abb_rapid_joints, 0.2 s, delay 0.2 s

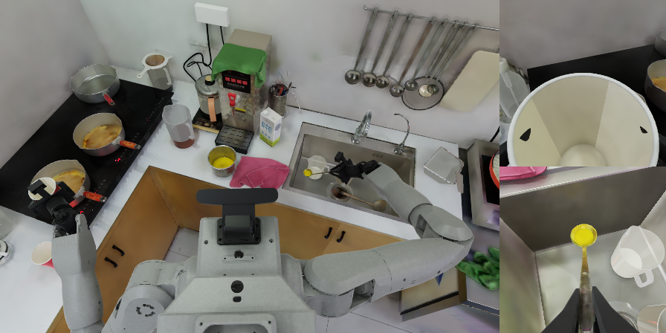R joints -61 -73 90 81 -56 -3 38, 604 -425 269, 43 60 -68, 81 -58 0, 10. L joints -28 32 49 -128 62 41 -43, 371 692 550, 65 71 -26, 74 -67 1, 81. Camera -164 -28 1492, 55 0 -83, -2 -100 -1
T_ROB_R: MoveAbsJ [-60.6,-73.1,89.9,81.3,-56.3,-3.5,38.4], vmax, fine, tool0;
T_ROB_R: g_MoveTo 10.1;
T_ROB_L: MoveAbsJ [-27.9,31.7,48.8,-128.4,61.8,41.1,-43.3], vmax, fine, tool0;
T_ROB_L: g_MoveTo 81.4;

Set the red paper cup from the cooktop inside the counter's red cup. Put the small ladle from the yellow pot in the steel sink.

T_ROB_R: MoveAbsJ [-54.1,-67.8,87.6,74.8,-54.9,0.7,36.8], vmax, fine, tool0;
T_ROB_R: g_MoveTo 2.9;
T_ROB_L: MoveAbsJ [-34.5,26.4,53.6,-131.0,62.5,39.4,-43.3], vmax, fine, tool0;
T_ROB_L: g_MoveTo 73.8;
